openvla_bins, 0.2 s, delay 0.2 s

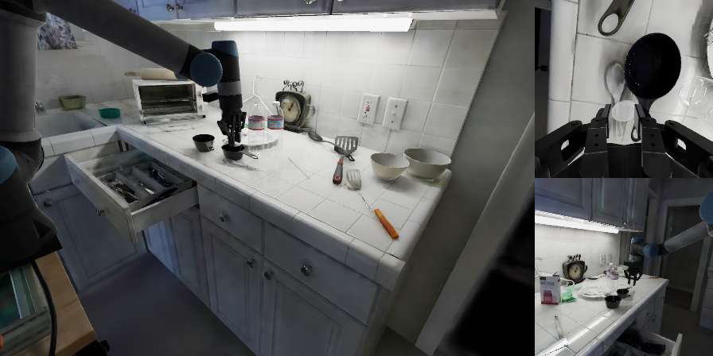R -114 -137 909, 4 87 49, 51 -44 74, 25. Camera 620, 2 -88 -47

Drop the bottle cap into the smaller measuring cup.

128 128 128 128 129 128 0
